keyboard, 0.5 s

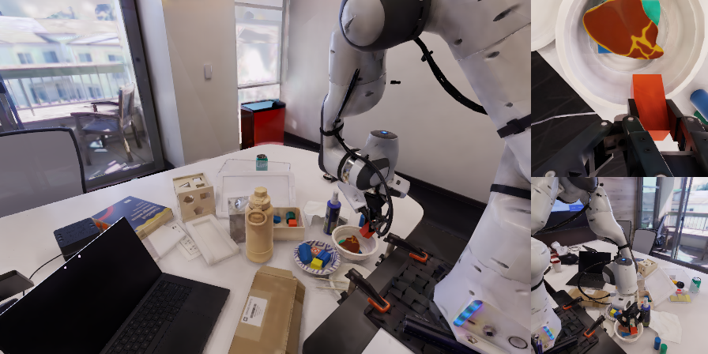R 361 559 695, 12 99 10, -15 -8 98, 29. Camera 667, 1 48 88, 100 -1 0

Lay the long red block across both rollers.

> x29
